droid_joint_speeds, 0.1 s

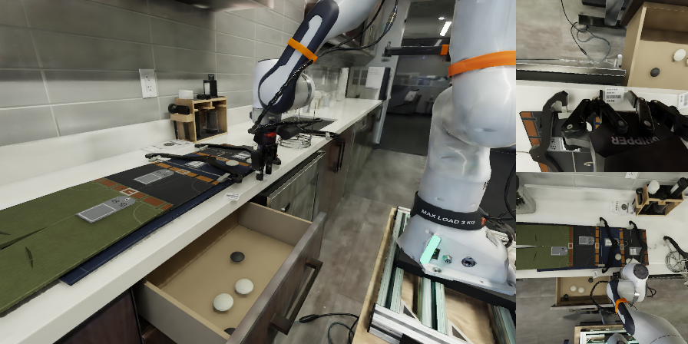R joints 13 7 -13 -142 3 150 -10, 476 -3 206, -1 0 -100, -10 99 0, 60. Camera 80 649 523, 50 -78 -37, -83 -55 3

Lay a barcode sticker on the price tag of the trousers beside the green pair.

[0.00, 0.00, 0.00, 0.00, 0.00, 0.00, 0.00, 0.32]
